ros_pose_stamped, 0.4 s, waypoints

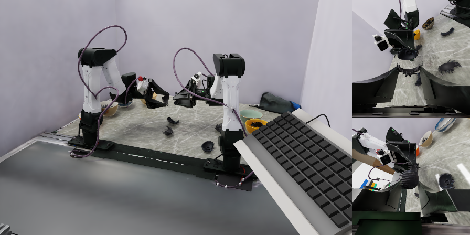R 293 4 154, -7 100 -3, 65 3 -76, 50. L 289 66 151, 4 -100 2, -77 -4 -64, 61. Camera -875 -388 592, 87 30 -40, 32 -95 0
right_pose: {position: {x: 0.2927, y: 0.0041, z: 0.1541}, orientation: {x: -0.663, y: -0.272, z: -0.218, w: 0.663}}
right_gripper: {position: 0.0498}
left_pose: {position: {x: 0.2890, y: 0.0662, z: 0.1513}, orientation: {x: 0.310, y: -0.629, z: 0.651, w: 0.291}}
left_gripper: {position: 0.0611}

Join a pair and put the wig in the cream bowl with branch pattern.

right_pose: {position: {x: 0.2941, y: 0.0169, z: 0.1537}, orientation: {x: -0.668, y: -0.262, z: -0.221, w: 0.661}}
right_gripper: {position: 0.0432}
left_pose: {position: {x: 0.2918, y: 0.0539, z: 0.1553}, orientation: {x: 0.307, y: -0.632, z: 0.656, w: 0.277}}
left_gripper: {position: 0.0536}
